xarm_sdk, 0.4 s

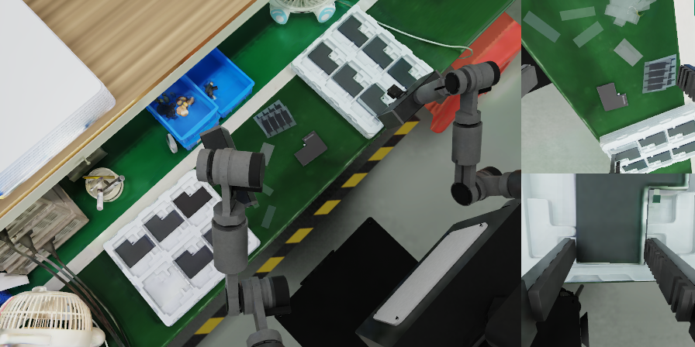R 362 -368 58, 27 0 -96, -3 -100 -1, 43. L 472 67 244, 6 -25 -97, 92 -36 15, 86. Camera 268 208 1187, 18 -17 -97, -70 -72 0
right.set_servo_cartesian([361.5, -368.4, 57.6, -179.6, -15.7, -1.8])
right.set_gripper_position(393)
left.set_servo_cartesian([472.2, 66.7, 244.1, 171.2, 12.2, 66.6])
left.set_gripper_position(798)

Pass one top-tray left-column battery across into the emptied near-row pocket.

right.set_servo_cartesian([361.9, -368.1, 76.2, -179.9, -16.3, -1.0])
right.set_gripper_position(286)
left.set_servo_cartesian([471.4, 63.9, 256.3, 174.0, -1.1, 65.2])
left.set_gripper_position(796)
